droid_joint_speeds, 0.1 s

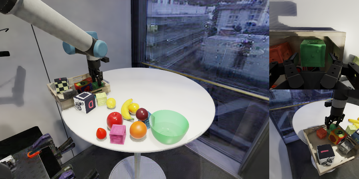R joints -168 -63 98 -124 -90 16, 570 260 61, -1 0 -100, -6 -100 0, 65. Camera 162 -475 452, 63 61 -48, 70 -72 0

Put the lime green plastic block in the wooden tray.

[-0.01, -0.07, -0.03, 0.07, 0.01, 0.00, 0.15]
